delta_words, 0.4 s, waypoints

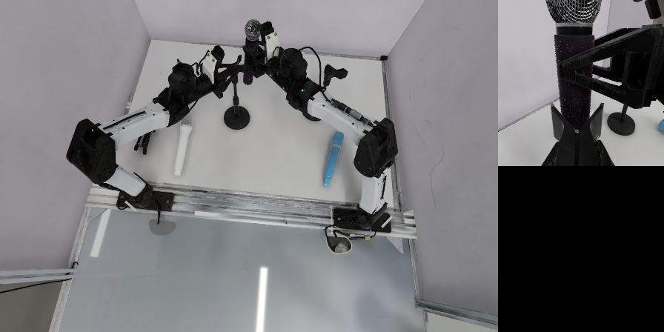R 16 642 642, -62 4 78, -78 -10 -62, 42. L -44 683 588, 78 9 62, 62 -1 -78, 26. Camera 986, 1 94 35, 100 -1 0

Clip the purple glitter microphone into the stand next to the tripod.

R left 16 up 8 near 16 cw 1 tipleft 1 close 42 L tipaway 0 close 26
